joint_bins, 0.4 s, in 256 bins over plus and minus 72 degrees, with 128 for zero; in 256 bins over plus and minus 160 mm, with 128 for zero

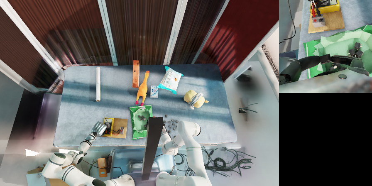R joints 86 -92 -8 -110 0 76 17, 393 -42 101, 0 78 -62, 97 -14 -17, 20, tips 5 97 111, -8 118 141, -16 79 91, -33 80 78, -49 78 65. L joints -32 -78 5 -78 89 53 7, 376 281 40, -3 -27 -96, 92 -39 9, 0, tips -14 100 106, 5 105 142, 11 79 90, 26 80 78, 42 87 67. Camera 51 23 1303, 45 -2 -89, -5 -100 -1

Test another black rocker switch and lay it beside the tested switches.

135 120 111 127 148 148 101 0 128 128 128 128 128 128 128 128 128 128 128 128 128 128 128 128 128 128 128 128 128 128 0 128 128 128 128 128 128 128 128 128 128 128 128 128 128 128
